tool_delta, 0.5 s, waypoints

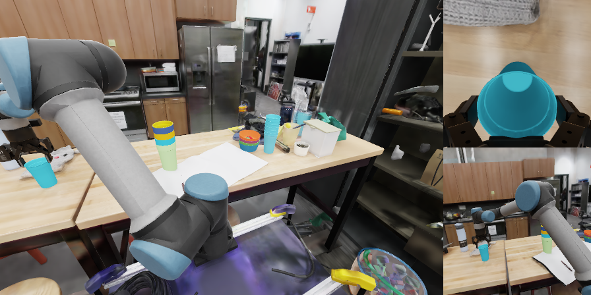R -750 403 618, 1 100 0, 90 0 43, 71. Camera 520, 0 48 88, 100 0 0

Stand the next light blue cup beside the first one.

R498516470500500500513
